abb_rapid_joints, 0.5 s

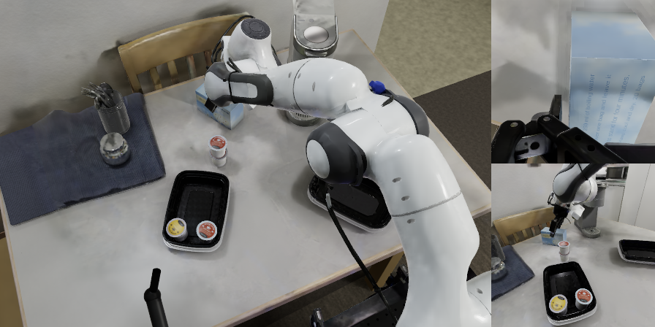R joints -2 60 6 -68 8 145 -33, 833 52 69, 30 16 -94, -45 89 1, 84. Camera -49 413 1159, 50 -25 -83, -45 -89 0
MoveAbsJ [-1.7,60.3,5.6,-67.5,8.0,145.3,-33.1], vmax, fine, tool0;
g_MoveTo 84.3;

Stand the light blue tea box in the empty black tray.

MoveAbsJ [-0.9,65.1,5.0,-60.6,7.8,143.7,-31.8], vmax, fine, tool0;
